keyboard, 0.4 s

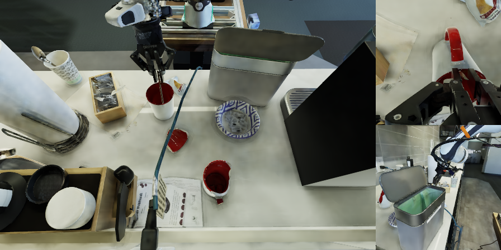R -95 425 391, 8 95 -30, 100 -9 -2, 17. Camera 557, 0 89 46, 100 0 0

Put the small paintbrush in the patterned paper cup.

> d1 r29 w10 x17
